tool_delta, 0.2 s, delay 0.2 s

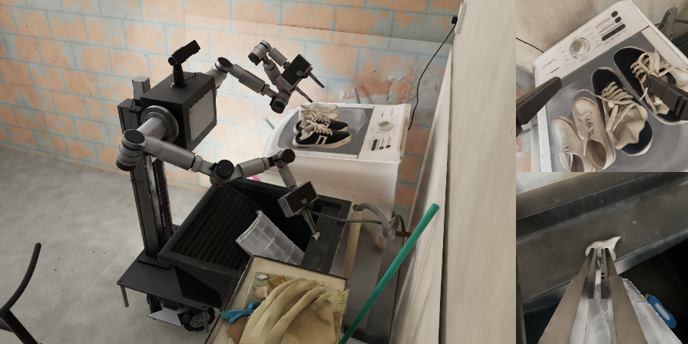R 221 1197 1354, 46 77 -45, -70 0 -72, 5. L 260 856 1876, 74 62 -26, -57 37 -73, 92. Camera 1223, 0 56 83, 100 0 0

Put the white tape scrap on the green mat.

R503503514500496500499 L500500500500500500500
